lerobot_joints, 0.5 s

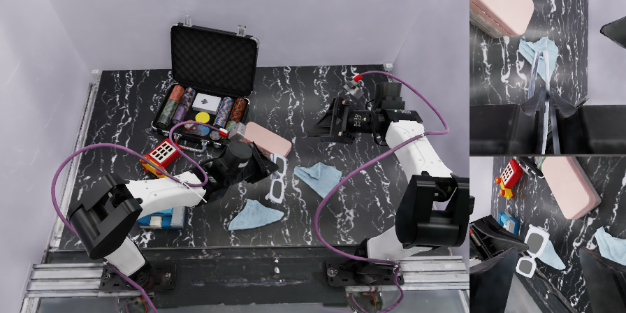R joints -5 87 64 -32 -53 11, 335 -196 195, 42 76 -50, 24 -63 -74, 76. L joints -53 91 49 14 -5 -65, 266 -70 142, 61 -64 -47, -5 -62 78, 4. Camera -180 29 965, 50 1 -86, -2 -100 -2
{"right_j1.pos": -5.4, "right_j2.pos": 86.6, "right_j3.pos": 64.4, "right_j4.pos": -32.4, "right_j5.pos": -53.1, "right_j6.pos": 11.4, "right_grip.pos": 88, "left_j1.pos": -52.9, "left_j2.pos": 91.4, "left_j3.pos": 49.1, "left_j4.pos": 14.4, "left_j5.pos": -5.1, "left_j6.pos": -65.5, "left_grip.pos": 5}

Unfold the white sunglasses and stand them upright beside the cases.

{"right_j1.pos": -5.3, "right_j2.pos": 79.8, "right_j3.pos": 53.4, "right_j4.pos": -13.7, "right_j5.pos": -62.7, "right_j6.pos": 32.1, "right_grip.pos": 76, "left_j1.pos": -47.8, "left_j2.pos": 77.6, "left_j3.pos": 41.0, "left_j4.pos": 17.9, "left_j5.pos": -0.2, "left_j6.pos": -73.9, "left_grip.pos": 0}
